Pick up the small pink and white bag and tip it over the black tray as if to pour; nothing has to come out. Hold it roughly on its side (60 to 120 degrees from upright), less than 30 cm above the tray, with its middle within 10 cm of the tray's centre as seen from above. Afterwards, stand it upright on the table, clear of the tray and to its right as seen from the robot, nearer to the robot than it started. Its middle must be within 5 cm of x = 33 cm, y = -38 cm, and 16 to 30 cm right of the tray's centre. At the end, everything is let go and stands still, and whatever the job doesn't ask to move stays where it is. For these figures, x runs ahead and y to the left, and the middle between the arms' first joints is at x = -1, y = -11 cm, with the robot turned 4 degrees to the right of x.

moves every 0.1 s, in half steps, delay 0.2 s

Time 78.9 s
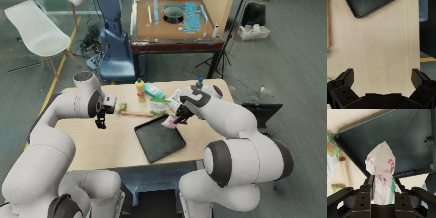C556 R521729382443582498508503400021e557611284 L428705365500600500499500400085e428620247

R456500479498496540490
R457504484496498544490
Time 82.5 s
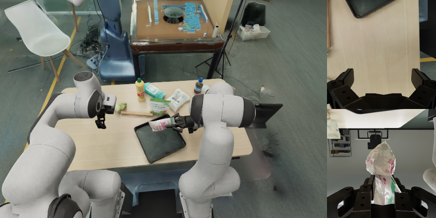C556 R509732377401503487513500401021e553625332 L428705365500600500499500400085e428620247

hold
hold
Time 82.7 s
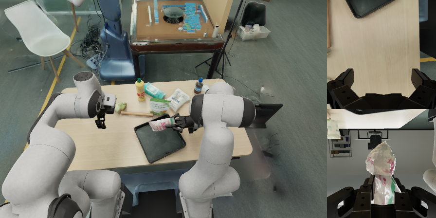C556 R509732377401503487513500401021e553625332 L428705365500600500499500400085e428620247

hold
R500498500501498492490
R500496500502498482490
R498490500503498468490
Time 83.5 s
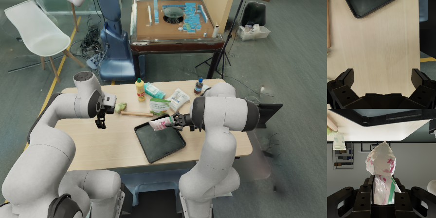C556 R509733380403522490511500401021e553620322 L428705365500600500499500400085e428620247

R526474479507494448490
R536480482505496446490
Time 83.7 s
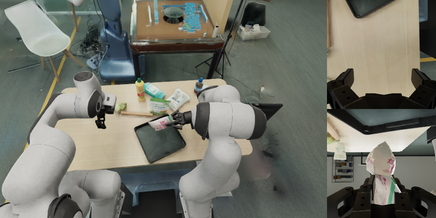C556 R509731380407535490511500401021e554616312 L428705365500600500499500400085e428620247

R542484484505496446490
R548488487505496446490
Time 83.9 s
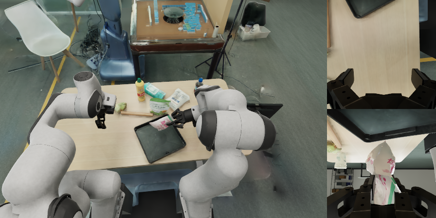C556 R512730379412547490511500401021e556613303 L428705365500600500499500400085e428620247

R551490489505494446490
R557492492505496446490
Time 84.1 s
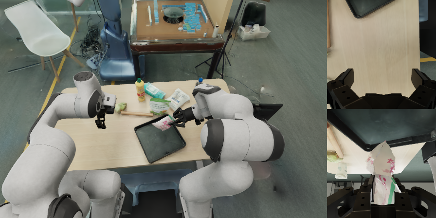C556 R515729379418556491511500401021e558612297 L428705365500600500499500400085e428620247

R563494494505496446490
R569496495506498444490
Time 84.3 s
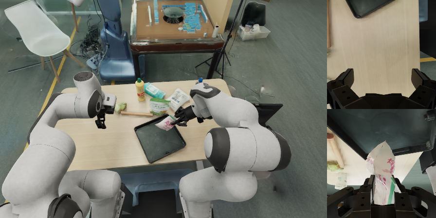C556 R519728379428569492511500401021e559612289 L428705365500600500499500400085e428620247

R575498496506498444490
R579500498506498444490
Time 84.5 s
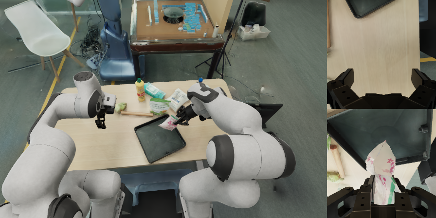C556 R524727380438578493511500401021e559612285 L428705365500600500499500400085e428620247

R581504498506498444490
R582508500506500444490
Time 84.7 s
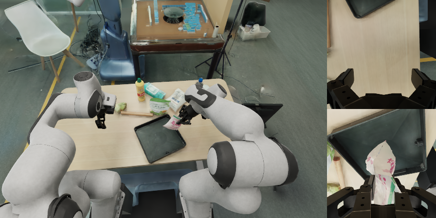C556 R529727380449586494511500401021e559612281 L428705365500600500499500400085e428620247

R582512500506500444490
R582522500506500444490
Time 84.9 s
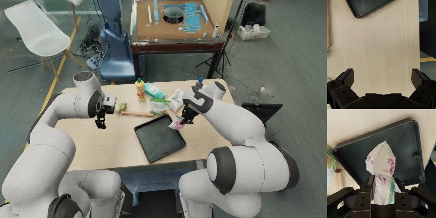C556 R535727380461592496510500401021e558612278 L428705365500600500499500400085e428620247

R582528502506500444490
R578548502505498452490
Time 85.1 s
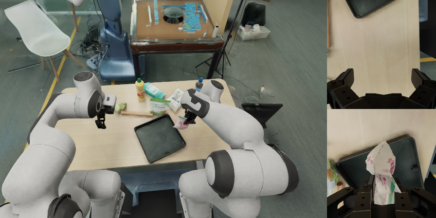C556 R539728381470596497510500400021e557612277 L428705365500600500499500400085e428620247

R574564502502498458490
R566570503501498466490
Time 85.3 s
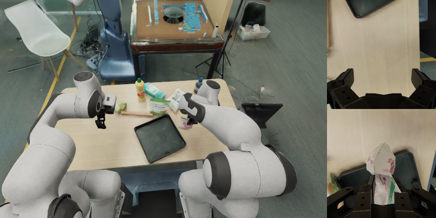C556 R545731381486599500509501400021e555612276 L428705365500600500499500400085e428620247

R554586505498498478490
R541600508495496485490
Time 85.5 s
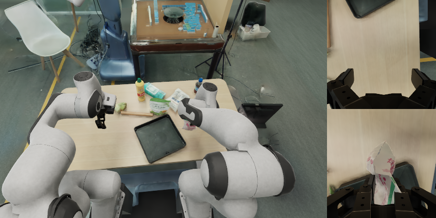C556 R550734380494600502508502400021e554612277 L428705365500600500499500400085e428620247

R529584511495496489490
R523578510493494491490
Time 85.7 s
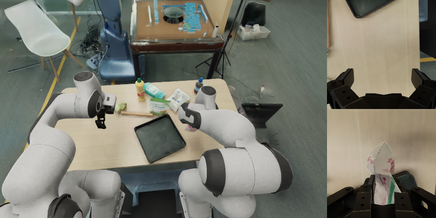C556 R552738380496600503507503400021e554612279 L428705365500600500499500400085e428620247

R517568512495494493490
R515556512495494493490
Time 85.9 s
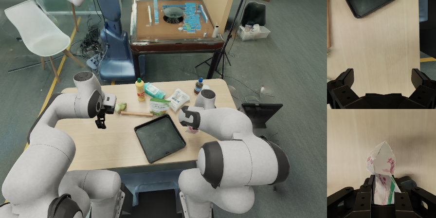C556 R554745380497600502507502400021e553611285 L428705365500600500499500400085e428620247

R513546511497492494490
R513534509497492494490
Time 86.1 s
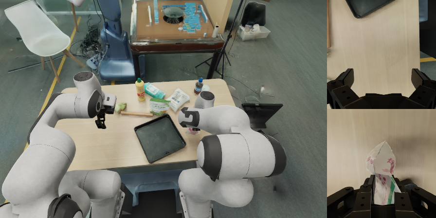C556 R554749380498600502507502400021e553611289 L428705365500600500499500400085e428620247

R513526509497492494490
R511520507497492494540
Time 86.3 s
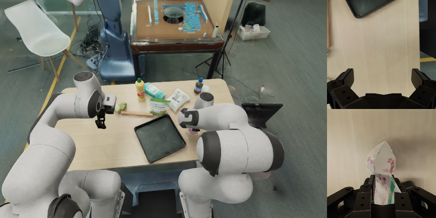C556 R554750380498600502506502400021e553611291 L428705365500600500499500400085e428620247

R511518507497492494540
R511518507497492494540
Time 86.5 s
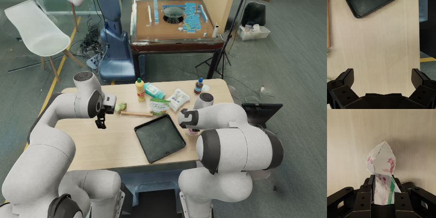C556 R554751380498600502506502400021e553611292 L428705365500600500499500400085e428620247

R511516507497492494540
R509500507496494496540
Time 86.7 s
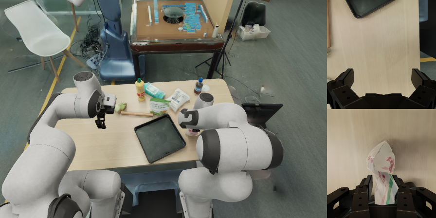C556 R554751381498600502507502400042e553611292 L428705365500600500499500400085e428620247

R507482507496498498530
R503438508498500498518
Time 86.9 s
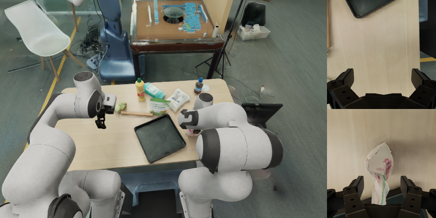C556 R555752380499600501509502400061e553611293 L428705365500600500499500400085e428620247

R502400504496500500505
R500370500
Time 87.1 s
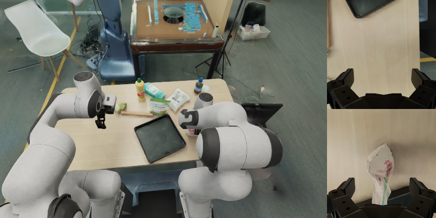C556 R556751381500600501510501400084e553611292 L428705365500600500499500400085e428620247

R499354494
R499372488
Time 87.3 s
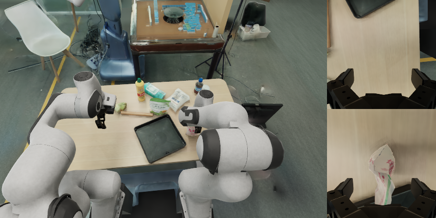C556 R556744383500600499510499400085e553611289 L428705365500600500499500400085e428620247

R500398484
R500434482
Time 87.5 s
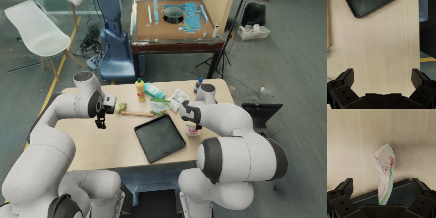C556 R556734384500600500510500400085e553611282 L428705365500600500499500400085e428620247

R498460482
R498476484
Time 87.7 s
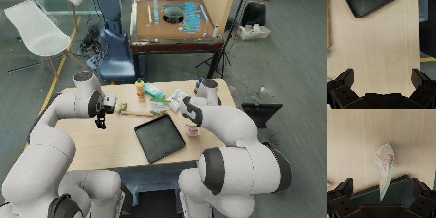C556 R556730384500600501509501400085e553612278 L428705365500600500499500400085e428620247

R497484486
R497484486
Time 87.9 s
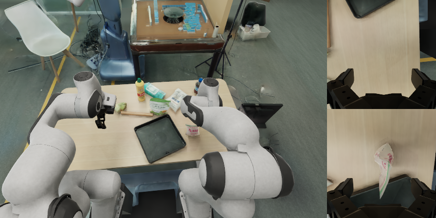C556 R556728383500600501509501400085e553612276 L428705365500600500499500400085e428620247

R497484488
R497484488
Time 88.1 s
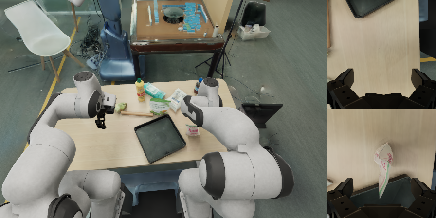C556 R556728383500600501509501400085e553612275 L428705365500600500499500400085e428620247

R497484488
R497484490
R499486492
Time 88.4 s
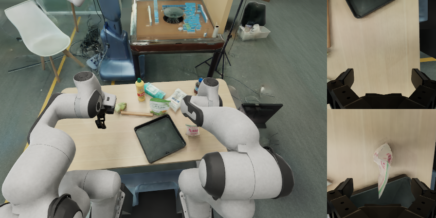C556 R556727382500600500510500400085e553612275 L428705365500600500499500400085e428620247

R499492494
R500496496
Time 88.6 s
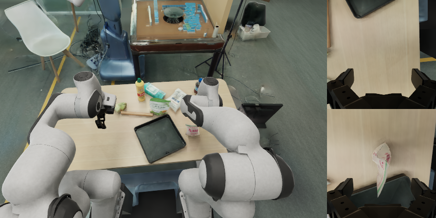C556 R556726382500600499510499400085e553612275 L428705365500600500499500400085e428620247

hold
R500506498
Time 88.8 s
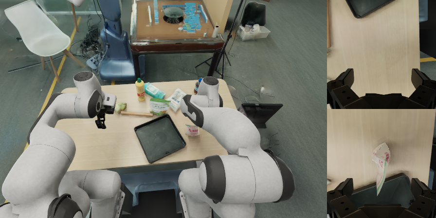C556 R556725382500600500510500400085e553612273 L428705365500600500499500400085e428620247

R500506498
R500506498
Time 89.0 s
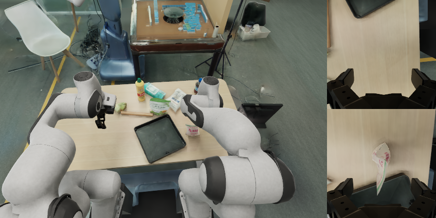C556 R556725381500600500509500400085e553612273 L428705365500600500499500400085e428620247

R500506498
R500506500
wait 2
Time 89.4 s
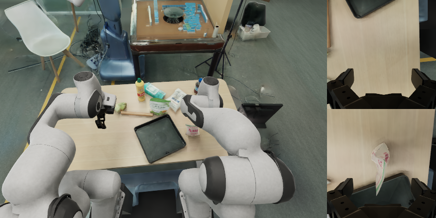C556 R556725381500600499509499400085e553612273 L428705365500600500499500400085e428620247

hold
R500500504
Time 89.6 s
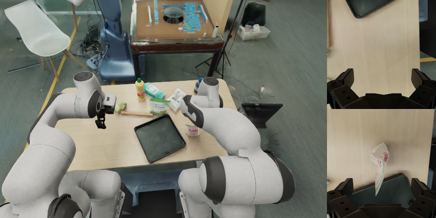C556 R556726381500600499509499400085e553612273 L428705365500600500499500400085e428620247

R500500504
R500500504
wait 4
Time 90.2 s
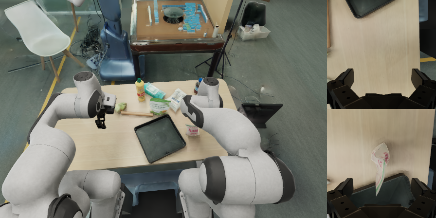C556 R556725381500600500509500400085e553612273 L428705365500600500499500400085e428620247

hold
hold
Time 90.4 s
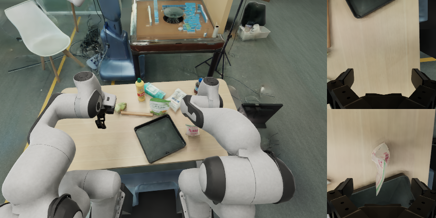C556 R556725381500600500509500400085e553612273 L428705365500600500499500400085e428620247

hold
hold
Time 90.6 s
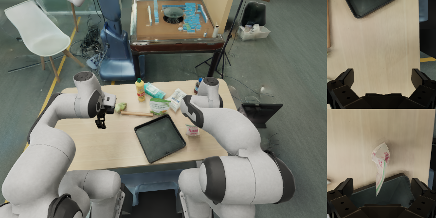C556 R556725381500600500509500400085e553612273 L428705365500600500499500400085e428620247

done
